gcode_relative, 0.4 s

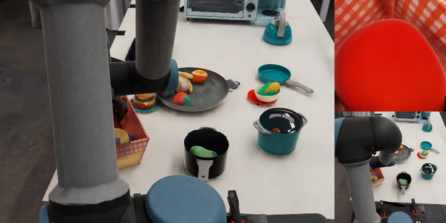R 487 308 64, 27 6 -96, -21 -97 -12, 70. Camera -405 -55 737, 80 17 -57, 20 -98 0

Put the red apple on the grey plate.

G91 G1 X6.5 Y-15.9 Z67.0 A0.3 B-0.1 C1.3 S30.4
